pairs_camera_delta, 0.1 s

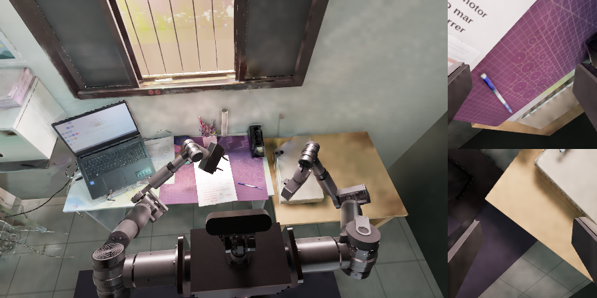R 329 221 1258, 2 56 82, 70 -60 40, 52. L 0 86 1398, 54 35 77, 45 -89 9, 54. Camera 1314, -2 -56 -83

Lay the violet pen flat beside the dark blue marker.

R: position x=+0 y=+0 z=+0 rotation rx=+0.0 ry=+0.0 rz=+0.1 grip=-1 | L: position x=-43 y=-51 z=-1 rotation rx=+13.3 ry=-4.9 rz=+8.5 grip=+1
